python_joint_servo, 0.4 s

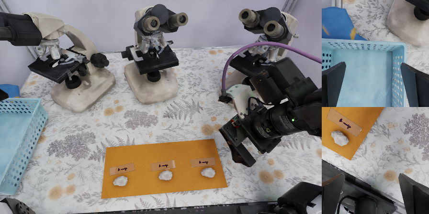R joints 26 54 46 -60 -4 -10, 154 -224 129, 31 22 -93, 59 -81 1, 87. L joints 39 77 56 -21 37 23, 326 466 186, 84 -7 -54, -4 -100 6, 86. Camera -47 -2 571, 61 -2 -79, -5 -100 -1
right.servo_j([0.447, 0.950, 0.795, -1.049, -0.065, -0.166])
right.gripper.move(0.087)
left.servo_j([0.686, 1.348, 0.979, -0.362, 0.650, 0.402])
left.gripper.move(0.086)

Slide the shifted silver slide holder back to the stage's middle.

left.servo_j([0.712, 1.220, 0.996, -0.643, 0.592, 0.594])
left.gripper.move(0.087)
